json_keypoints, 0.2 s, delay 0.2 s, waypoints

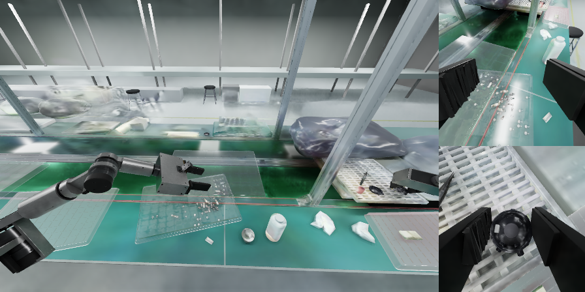R 715 -779 139, 52 -33 -79, -52 -85 1, 44. L 678 59 224, 29 -80 -53, -94 -35 0, 72. Base. Camera 291 -1 639, 82 0 -57, 0 -100 0
{"right": {"points": [653.1, -740.1, 233.7, 732.1, -752.0, 138.7, 698.8, -806.6, 139.3]}, "left": {"points": [643.4, 154.7, 288.0, 635.3, 43.2, 224.6, 721.6, 75.0, 224.4]}, "base": [0.0, 0.0, 0.000]}

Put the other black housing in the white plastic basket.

{"right": {"points": [652.7, -741.0, 226.4, 736.6, -744.6, 130.9, 692.4, -816.2, 131.8]}, "left": {"points": [644.3, 155.2, 289.3, 635.4, 44.2, 225.1, 721.8, 75.6, 224.6]}, "base": [0.0, 0.1, 0.000]}
